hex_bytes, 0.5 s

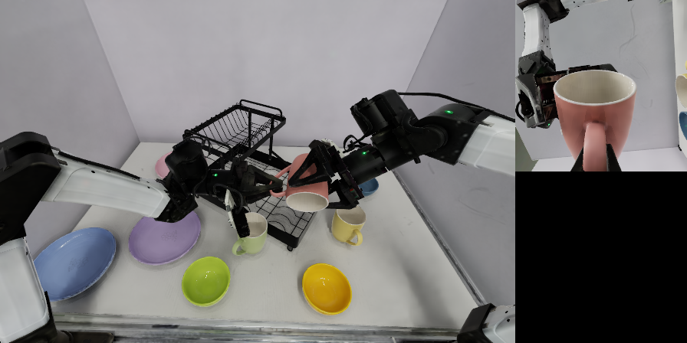R 101 320 304, -80 60 -4, -59 -79 -14, 95. L 44 329 333, 98 -9 -16, 13 96 24, 13. Camera 591, 1 66 76, 100 -1 0

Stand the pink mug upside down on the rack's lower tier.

8047FB8088047F980290680C8087FB7F88017F2FFF
